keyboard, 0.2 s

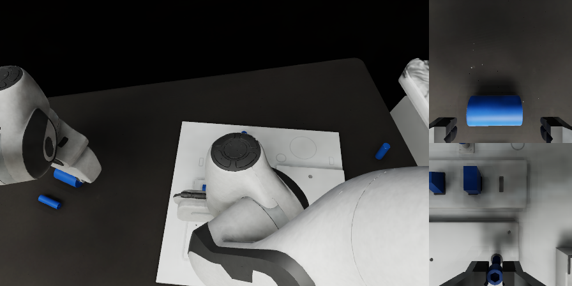R 29 723 267, 0 100 1, 100 0 -8, 12. L -324 710 383, 1 100 -2, 91 -2 -42, 75. Camera 765, 0 85 53, 100 0 0

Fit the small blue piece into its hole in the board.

R> a1 f2 w2 x12 L> f3
